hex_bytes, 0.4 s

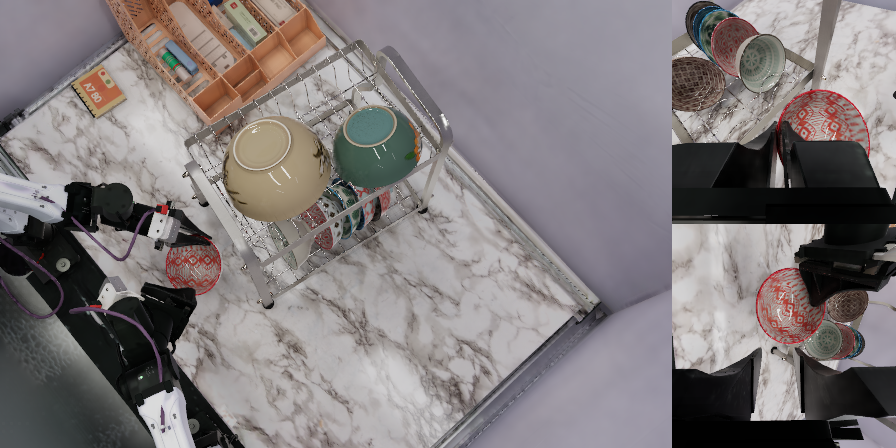R -292 1420 220, -3 70 71, 47 -62 63, 39. L -259 1455 344, 94 24 -23, -25 6 -97, 9. Camera 1592, 0 97 25, 100 0 0

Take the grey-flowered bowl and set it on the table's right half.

8008008008008008008C87C985A87B8377E67B9FFF
